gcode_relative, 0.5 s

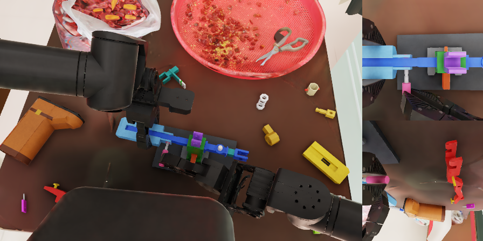R 325 14 85, 37 79 -48, 7 49 87, 14. L 397 66 82, 0 -1 -100, -99 16 0, 56. Camera 73 -45 819, 45 4 -89, 9 -100 0

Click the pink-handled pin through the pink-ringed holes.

T1 G91 G1 X12.8 Y-2.3 Z-0.2 A0.0 B0.0 C0.0 S0.0
T2 G91 G1 X0.7 Y0.5 Z-0.1 A0.0 B0.0 C0.0 S44.3
